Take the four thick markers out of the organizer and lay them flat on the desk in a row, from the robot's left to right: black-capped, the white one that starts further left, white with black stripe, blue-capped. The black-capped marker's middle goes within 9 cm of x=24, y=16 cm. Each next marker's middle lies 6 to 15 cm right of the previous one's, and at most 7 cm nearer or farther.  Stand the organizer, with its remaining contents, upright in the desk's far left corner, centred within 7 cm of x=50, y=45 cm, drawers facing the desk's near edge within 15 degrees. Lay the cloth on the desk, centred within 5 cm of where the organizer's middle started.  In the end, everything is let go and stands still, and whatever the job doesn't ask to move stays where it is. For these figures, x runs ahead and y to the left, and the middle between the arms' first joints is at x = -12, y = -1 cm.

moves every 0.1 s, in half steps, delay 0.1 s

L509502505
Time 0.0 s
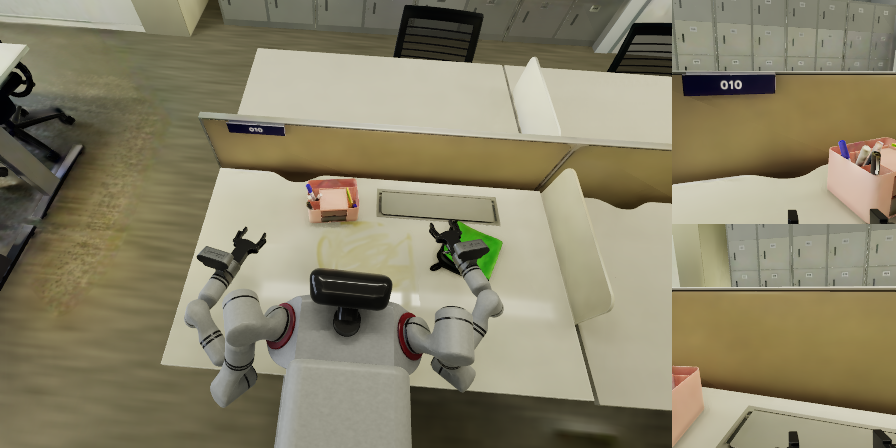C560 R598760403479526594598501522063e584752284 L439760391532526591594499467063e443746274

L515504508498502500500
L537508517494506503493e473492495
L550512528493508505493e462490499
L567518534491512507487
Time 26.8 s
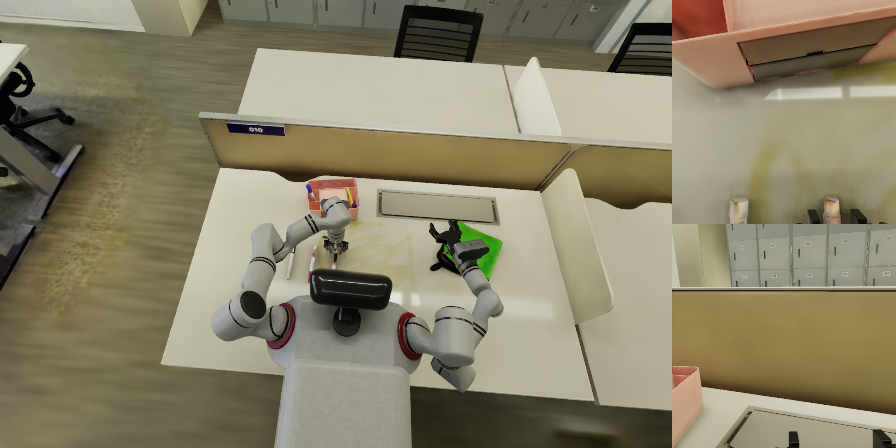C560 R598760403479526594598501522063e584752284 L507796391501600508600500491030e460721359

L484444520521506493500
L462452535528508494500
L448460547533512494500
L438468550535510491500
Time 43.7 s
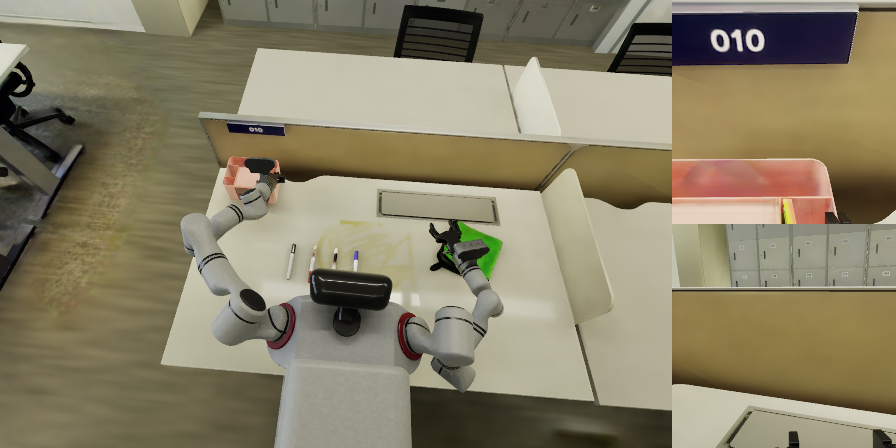C560 R598760403479526594598501522063e584752284 L447771461506562578600501492002e416700354

L441506512
L467518506
L488526504
L506530499
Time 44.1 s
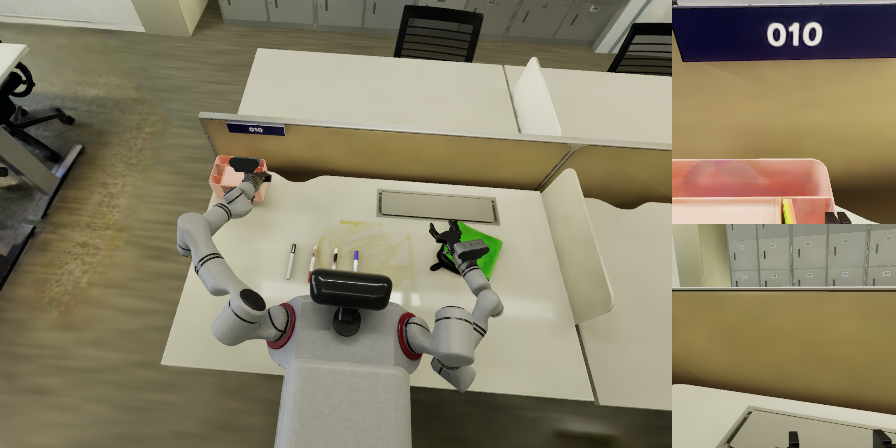C560 R598760403479526594598501522063e584752284 L436773463506562578600501492002e414698353

L506528499
L504518501
L504514499e501520496
L504508499500500498514e499516494
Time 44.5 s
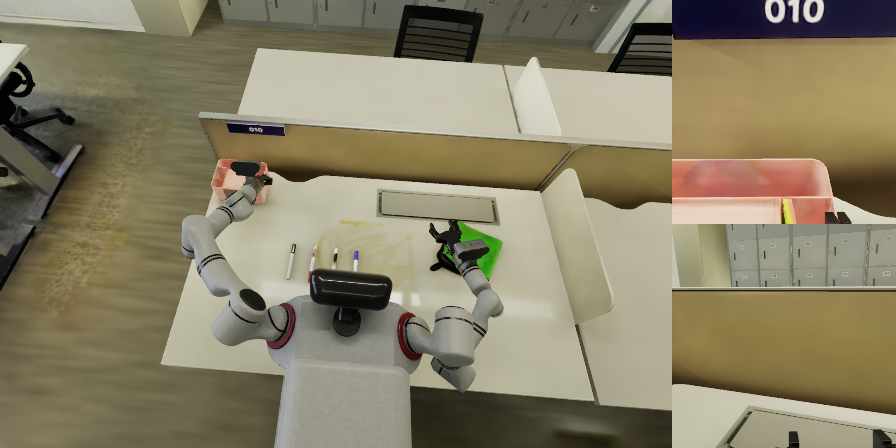C560 R598760403479526594598501522063e584752284 L436777463507562578600501491002e415702353

L502506498499498496509
L502506498499498496505
L501510494
L503508496
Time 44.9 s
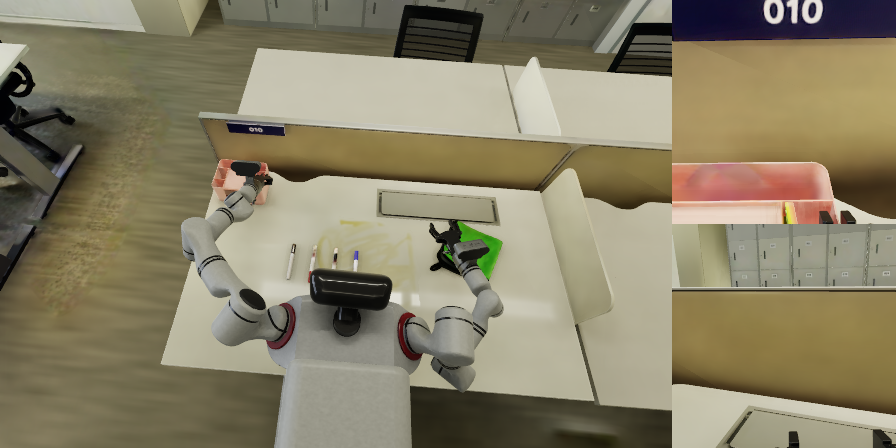C560 R598760403479526594598501522063e584752284 L436777464507561579600501491011e415704352

L503506496
L504504498
L502504498
hold
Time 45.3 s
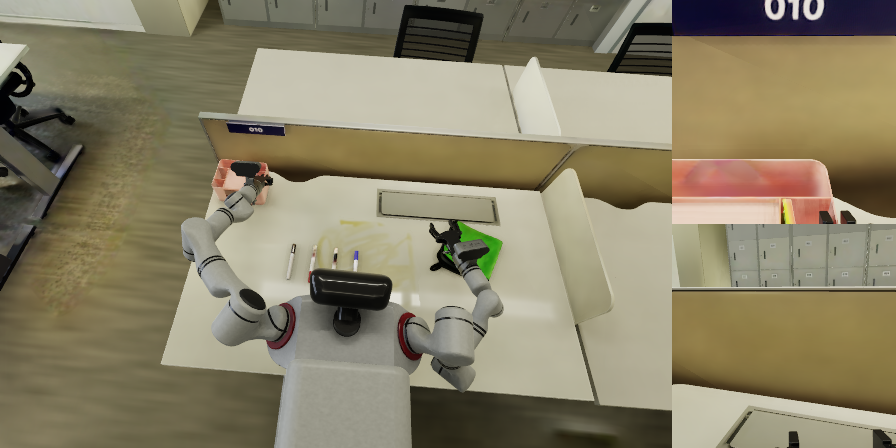C560 R598760403479526594598501522063e584752284 L436778463507562579600500491011e415704352

hold
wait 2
R506506497496502499500 L500490500
R509514495492504499500 L500478500
R521528487483506496495 L497456492500500502505
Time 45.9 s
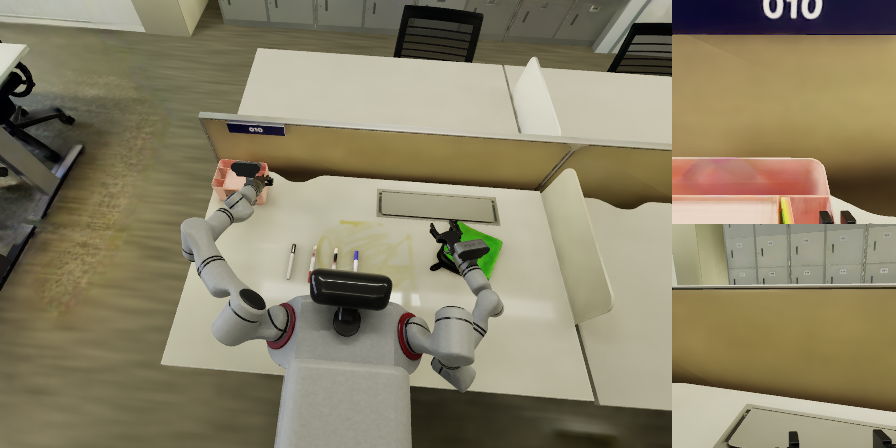C560 R599761402480528594598501520063e585752284 L437777463507562578600499491011e414703351

R532542480475508495495e543484476 L496440484500500502505
R541552475471510494493e552478477 L492432457506506501511
R551558471466512490495 L489430429510508499508
R549560472464512490494 L483440412510510503514
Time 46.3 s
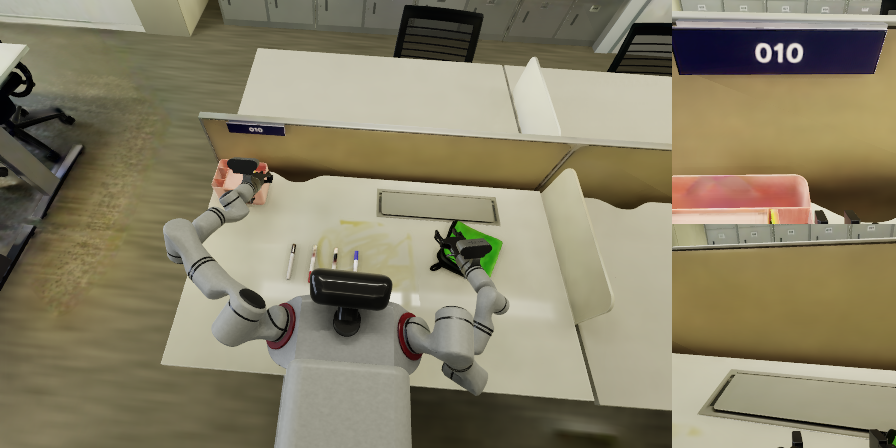C560 R605770398487546588599503513057e592749282 L439765456511559580599498488020e406696345

R543558474466510490500 L482442408512512502510
R532560480475508493500 L485454417512510500512e451498403
R523562487483506496500 L485464431510508501507e465502416
R509548493490504499500 L490480451506504499506
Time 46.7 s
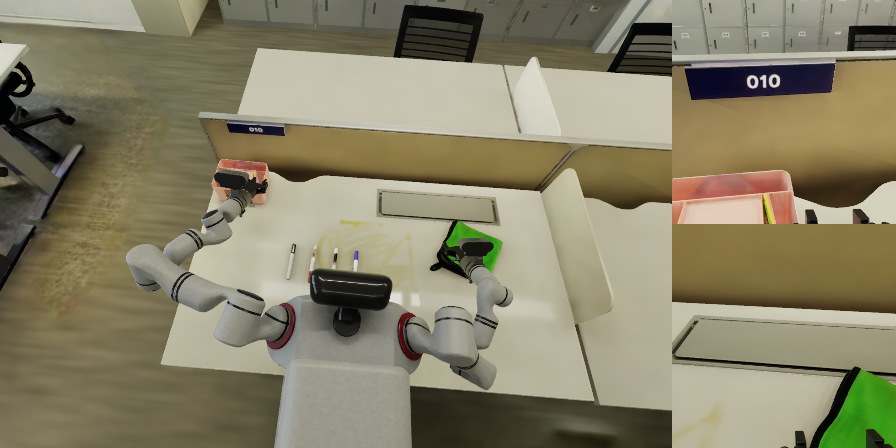C560 R614783393496564577600500505053e596748284 L438753439518552583598499479035e395693327

R502528500e503498494 L492486471502502502500
R498512502e505496491 L496492486
R504504498 L498496498
hold
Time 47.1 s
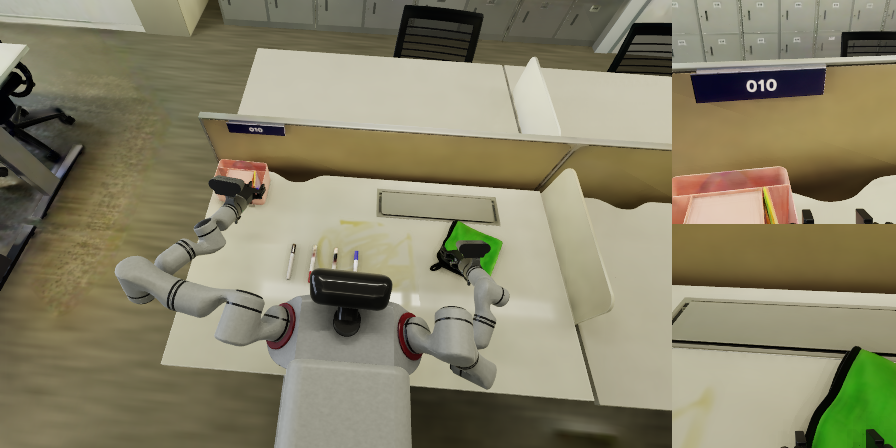C560 R614789393497566575600500504053e596748284 L436751433520551584597500478039e392692320

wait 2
R502506500
R502512500
R500512500
R498512500
